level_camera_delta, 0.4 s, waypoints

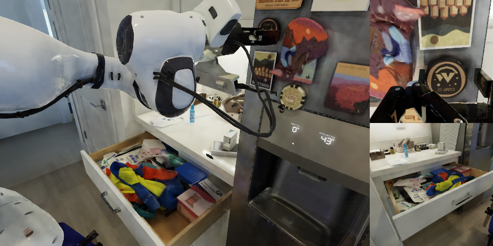R 187 35 539, 82 1 57, -57 1 82, 68. Camera 581, 0 45 89, 100 0 0

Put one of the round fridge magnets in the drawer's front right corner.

R508491502501502499501
